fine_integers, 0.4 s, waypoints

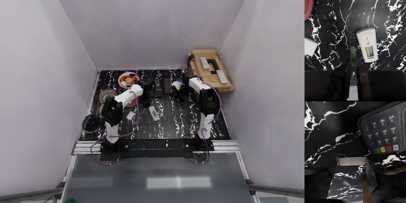R 395 -240 32, 10 17 -98, 88 -48 0, 61. L 286 74 91, 14 -5 -99, 10 -99 7, 9. Camera -179 32 952, 50 0 -86, -1 -100 0
39504,-24045,3167,-26092,-15418,-2677,6119,28610,7410,9109,30704,1582,2053,938

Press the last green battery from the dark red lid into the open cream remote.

39496,-24110,3260,-26023,-15440,-2622,5574,25545,2245,8403,30960,5191,942,0
